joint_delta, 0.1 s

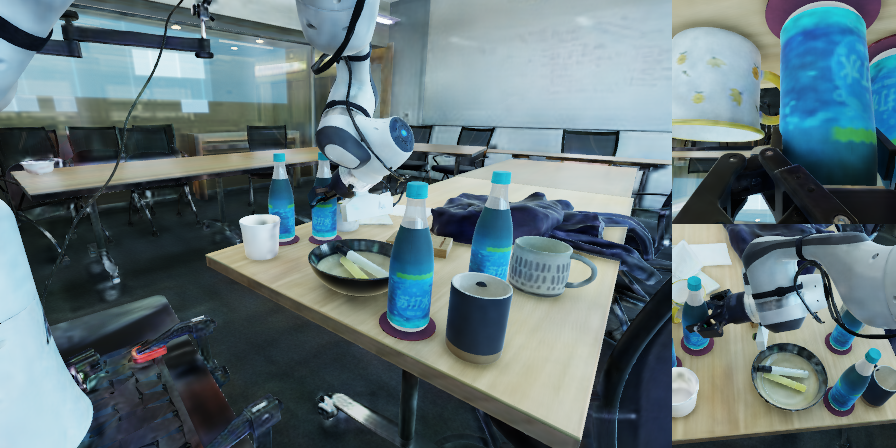R joints -19 49 41 -106 55 149 -127, 624 339 103, 8 83 -56, -100 9 0, 66. Camera 91 -380 325, 60 74 -30, 78 -62 0

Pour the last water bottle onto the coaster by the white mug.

R502504498501500503499460
